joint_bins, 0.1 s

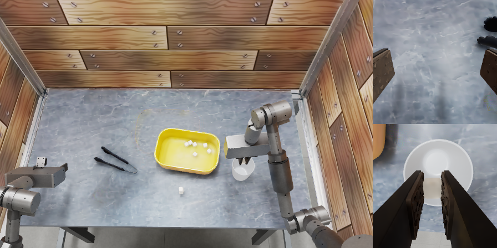R joints 134 -104 -79 -97 8 134 13, 409 -231 132, -1 -1 -100, 12 -99 1, 14. L joints 93 113 -87 -137 7 94 -11, 373 437 146, 59 -1 -81, 0 -100 1, 78. Camera -34 -44 1188, 49 1 -87, 1 -100 -1

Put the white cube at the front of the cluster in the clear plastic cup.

127 128 128 127 128 128 128 31 128 128 128 128 128 128 128 255
